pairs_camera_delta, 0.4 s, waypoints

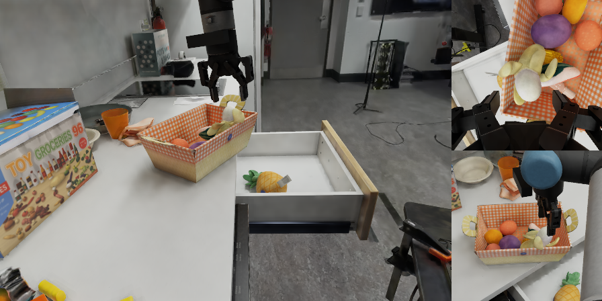R 9 -136 728, 15 91 38, -90 -3 44, 69. Camera 557, -4 -89 -45

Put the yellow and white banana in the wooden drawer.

position x=+2 y=+37 z=+15 rotation rx=+0.3 ry=+0.9 rz=-2.6 grip=-9
